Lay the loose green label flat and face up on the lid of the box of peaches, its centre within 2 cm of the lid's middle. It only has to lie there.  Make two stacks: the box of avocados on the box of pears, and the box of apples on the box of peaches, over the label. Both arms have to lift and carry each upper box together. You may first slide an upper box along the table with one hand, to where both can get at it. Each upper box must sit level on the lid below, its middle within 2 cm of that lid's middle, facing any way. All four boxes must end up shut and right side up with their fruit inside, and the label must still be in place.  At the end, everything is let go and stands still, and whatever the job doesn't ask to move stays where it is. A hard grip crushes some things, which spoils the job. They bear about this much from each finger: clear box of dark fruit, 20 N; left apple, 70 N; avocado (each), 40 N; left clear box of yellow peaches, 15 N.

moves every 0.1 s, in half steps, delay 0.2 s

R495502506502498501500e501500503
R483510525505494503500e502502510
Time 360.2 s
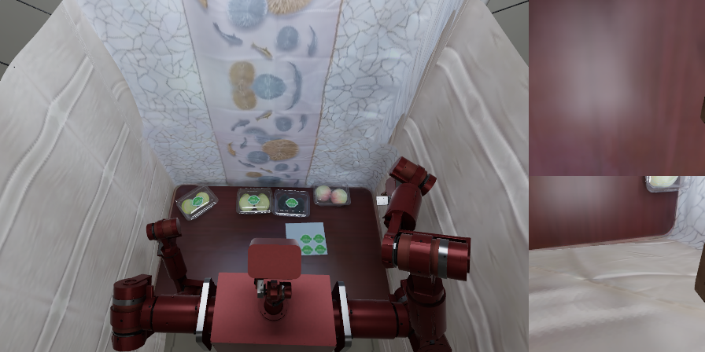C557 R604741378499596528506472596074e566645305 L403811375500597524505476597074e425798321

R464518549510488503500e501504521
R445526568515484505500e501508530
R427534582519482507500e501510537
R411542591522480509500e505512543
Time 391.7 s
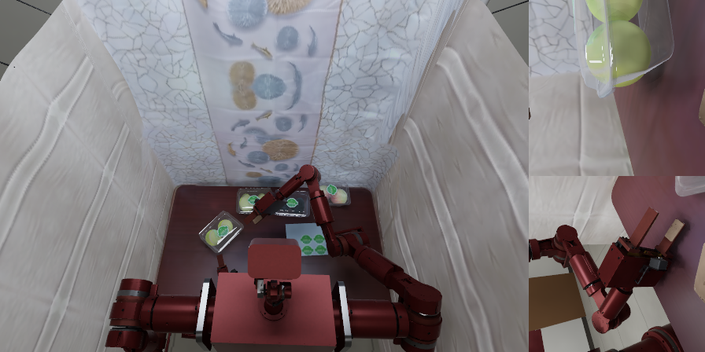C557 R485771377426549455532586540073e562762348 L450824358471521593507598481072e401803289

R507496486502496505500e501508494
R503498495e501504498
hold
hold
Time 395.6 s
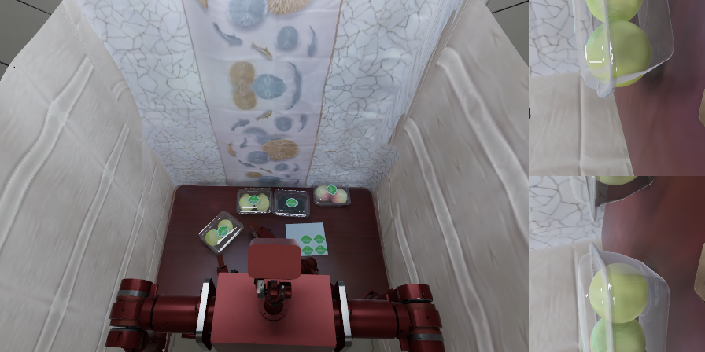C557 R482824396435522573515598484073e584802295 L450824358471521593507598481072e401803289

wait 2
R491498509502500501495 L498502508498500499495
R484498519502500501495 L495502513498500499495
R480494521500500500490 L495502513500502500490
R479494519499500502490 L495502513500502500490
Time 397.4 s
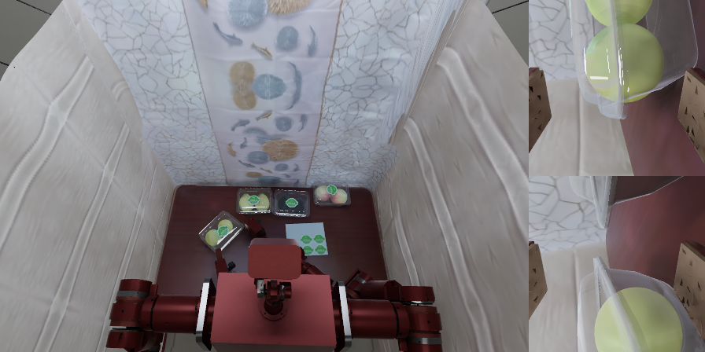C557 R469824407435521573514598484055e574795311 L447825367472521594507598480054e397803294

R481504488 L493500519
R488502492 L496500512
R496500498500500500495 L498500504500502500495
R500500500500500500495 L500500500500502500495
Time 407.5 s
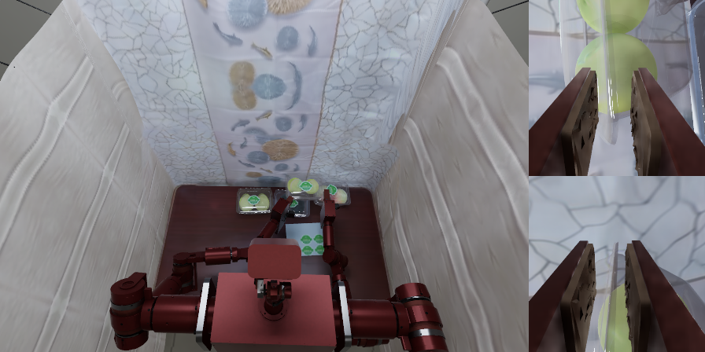C557 R567796427508496600501600504011e576802283 L528795417550524583489597478013e421783344

R529502501500506500500e508502502 L529500510502508501500
R528502503500506500500 L527500509500508500500
R526502502501506503500 L526500511499508502500
R527502500500508500500 L529500510499508502500e513478518
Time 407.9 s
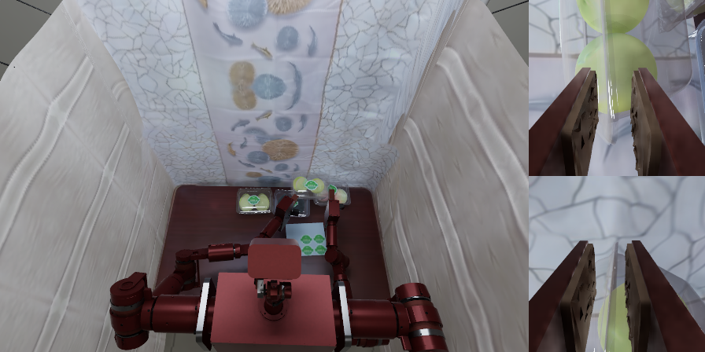C557 R573796427512496599501600504011e576802284 L533796420554524580488597479013e423780346

R529500501500508500500 L529500510502508501500
R526502502500506500500 L526500511502506501500
R526502502500506500500 L526500511500506500500
R526502502499506502500 L527500509500508500500
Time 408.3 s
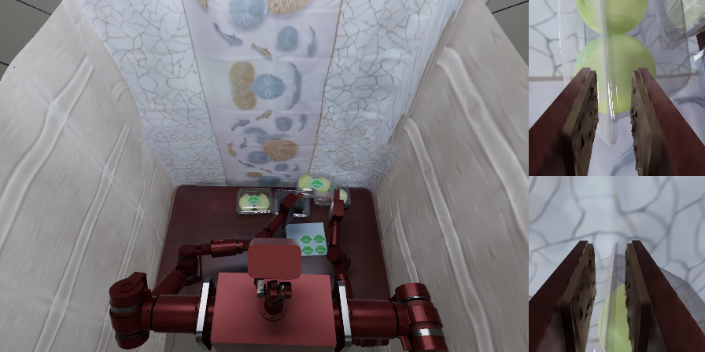C557 R579797427517495598502600504011e575802284 L539796422558525578486597479013e426777349

R526502502499506502500 L527502509500508500500
R526502502500506500500 L529502510502506501500e520478514
R527502500500506500500 L529500508501506503500e520474514
R527502500500506500500 L529500510501508503500
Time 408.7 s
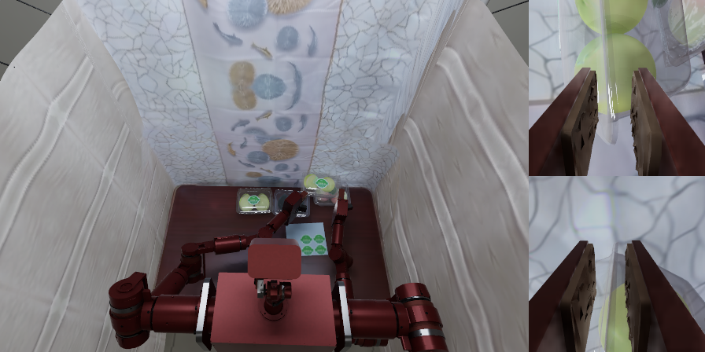C557 R585797428522496597502600504011e575802285 L544797424562525575486597479013e430774350

R526502502500506500500 L527500509500508500500
R525506504500506500500 L525504508500506500500
R525510504 L526508506502506501500
R525512504500504500500e521506506 L529510506
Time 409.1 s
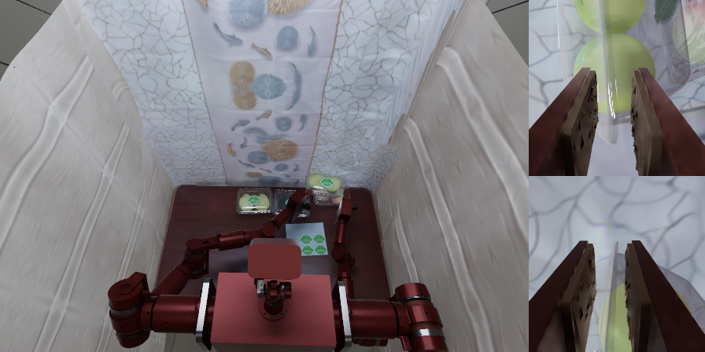C557 R590798428526496596502600504011e576802286 L549798426565525572485597480013e435770351

R523510503500504500500 L529510506502506501500e529482501
R523510503502504501500 L528508507500506500500e528480503
R524512501502504501500 L525508508501506503500
R521510502 L523508503
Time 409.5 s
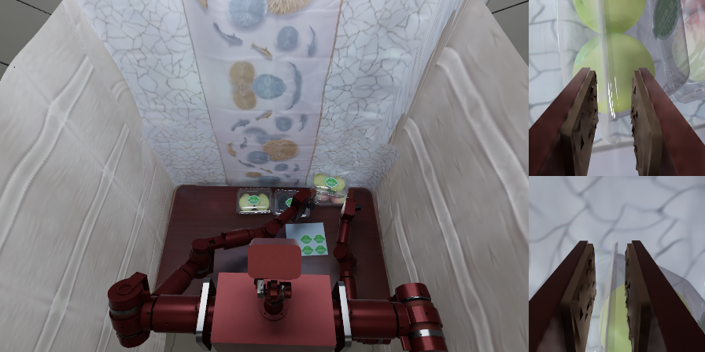C557 R596800429529495596502600504011e579803287 L555800428567525569484597480013e440768350

R510512503497502501500 L513510500
R502514501495502502500 L505514498
R498514499 L501514498
R500512500496500503500 L501510498e502490505
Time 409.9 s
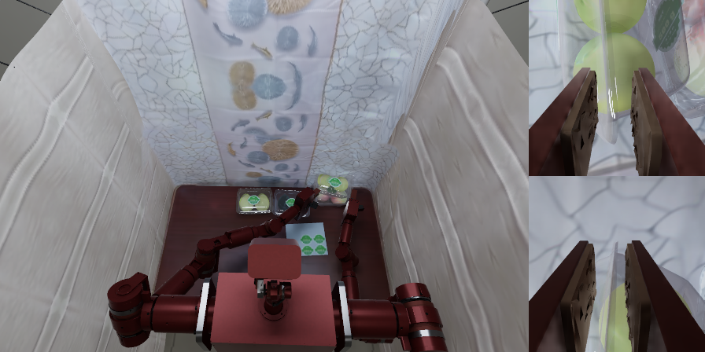C557 R598802429531497595502600503011e580803288 L558802429568525569484597480013e445766350

R500506500496500503519 L501504498502502501517e500490509
R500502500499500502519 L502500501504502502517
R500502500500500500506 L500500500500500500506
hold
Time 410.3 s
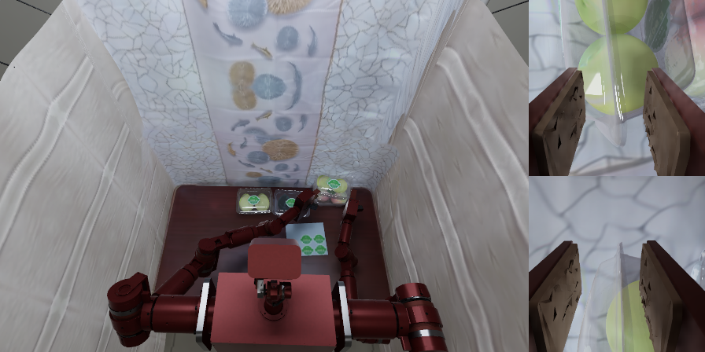C557 R598803429531498595500600502030e578803288 L558804429569525568483597482029e445766350

hold
hold
R499500488498498499540 L494500495500500500540
R498500477498496499540 L488500487500500500540
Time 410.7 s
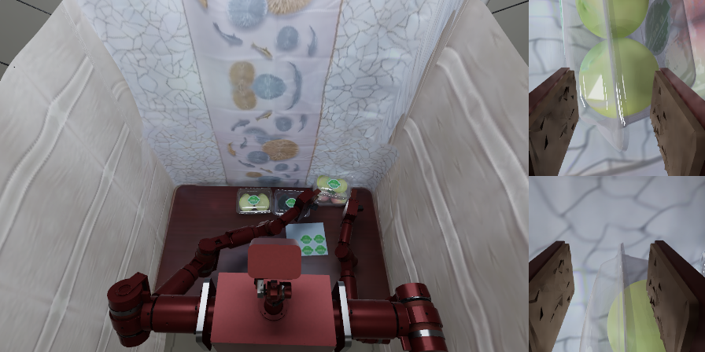C557 R598803429531498595500600502042e578803286 L558803428569525568482597482042e444766350

R497502471497496501519 L484502487498500499519
R499502470497496501500 L484502487
R499502470499496502500e519504467 L483502489
R499502475500496500500e519502472 L488500489
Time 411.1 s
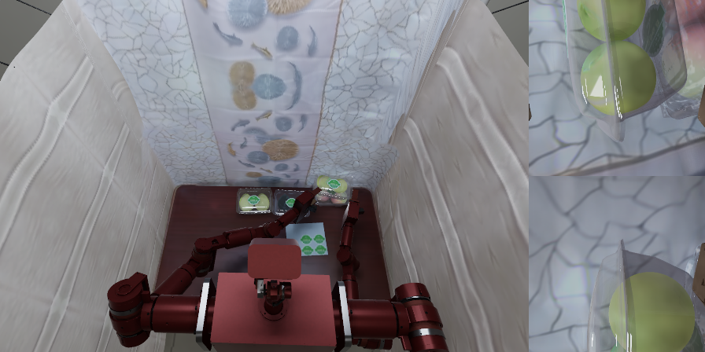C557 R598803424528500596500600500073e579803282 L556803426569525567482597482073e441767351

R497496479500496500500 L487494486500496500500e481492515
R495490479498496499500 L487488482e480490517
R495488479500496500500 L486484484500496500500
R497488480500496500500 L487484482500494500500
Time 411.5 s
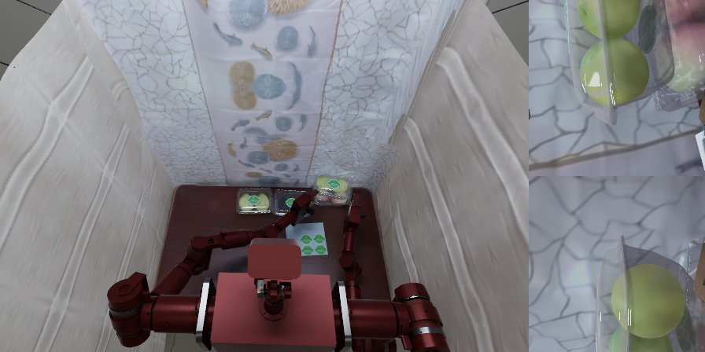C557 R597802419525500597500600500073e580803276 L553802422568525568483597482073e436768353

R497488480500496500500 L486486479
R497494487 L490492488
R498496490500498500500 L489492490500496500500
R497492487498496499500 L489486483500494500500
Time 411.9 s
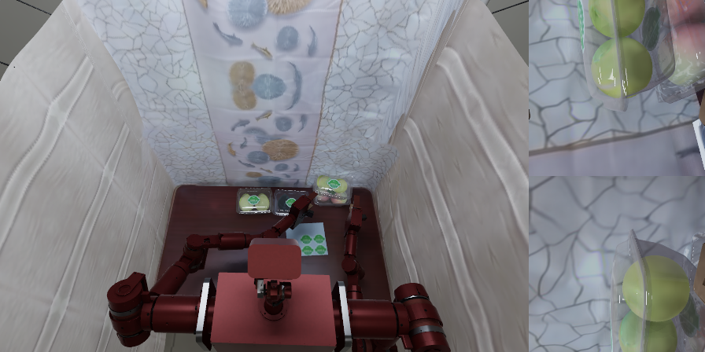C557 R597799415523499597500600501073e580802272 L551799418567525570483597481073e433767354

R498490486 L488486480498494499500
R498492486 L487486482499494502500
R497492487500498500500 L488486480
R497492487500496500500e512500486 L488486480498496499500
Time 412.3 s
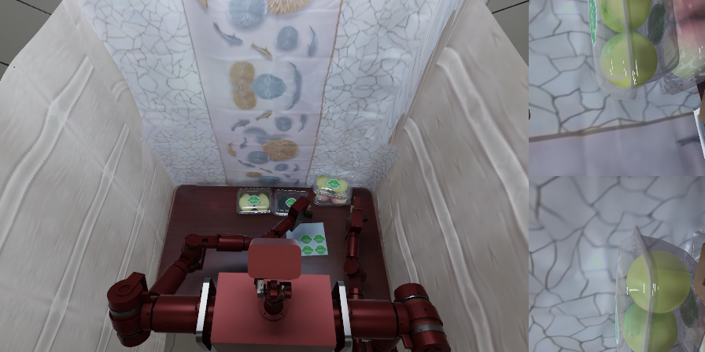C557 R596797413521500598500600500073e580802270 L549796415563525573484597481073e431768355

R497492487 L487486482498494499500
R497496492 L491490487
R498498495500498500500 L492492489e496492507
R499496493 L490490488500496500500e496492507
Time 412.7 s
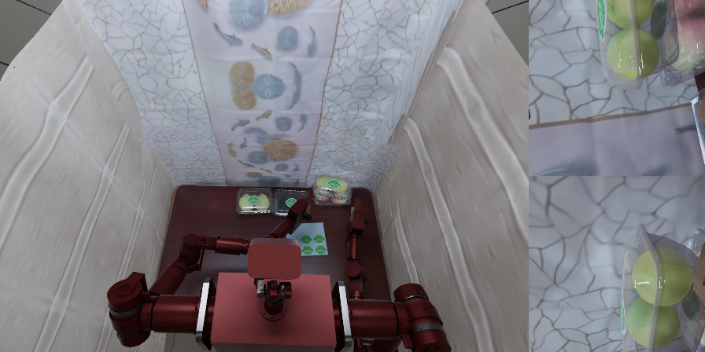C557 R596796410520500598500600500073e580802267 L546793411561525575485597480073e430768355

R499496493 L489488486
R498496495500498500500 L491490487
R498496495 L492492489500498500500
R498498495 L492494489
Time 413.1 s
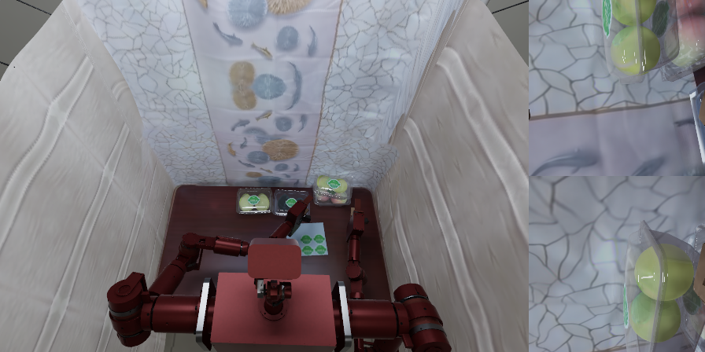C557 R595795409519500598500600500073e581801266 L544791408560525576485597480073e429767356

R500498496 L494494490500496500500
R500498496 L495494493
R499498497500498500500 L494496495
R499498497 L495496493
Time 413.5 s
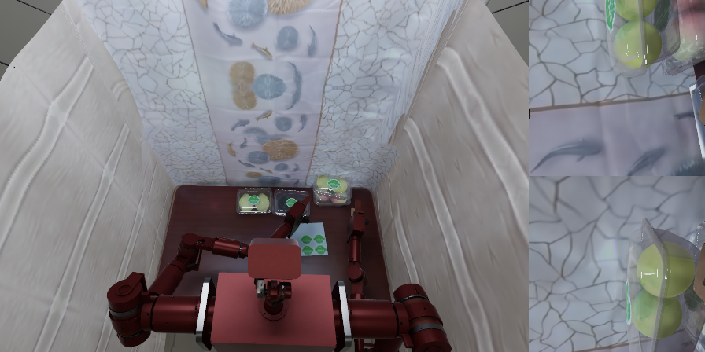C557 R595794408518500598500600500073e581801265 L543789407558525578486597480073e429768356

L495496493499498502500
R499498497 L496498494
L498498495
R499500497 L498496495
